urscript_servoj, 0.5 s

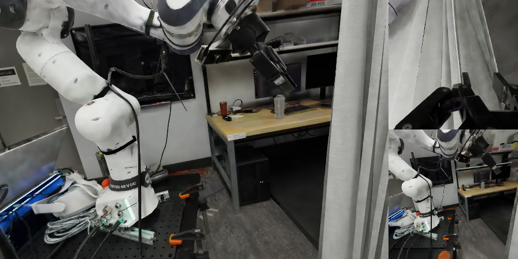R joints 1 -38 -11 -152 -28 145 37, 463 -106 422, 50 -23 -83, 46 89 3, 35. Camera 306 -537 478, -12 95 -29, 99 9 -14
servoj([0.0187, -0.6587, -0.1962, -2.6540, -0.4832, 2.5311, 0.6452])
rq_move(154)

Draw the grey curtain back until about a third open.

servoj([-0.0631, -0.6032, -0.0452, -2.5578, -0.6470, 2.6927, 0.8080])
rq_move(153)
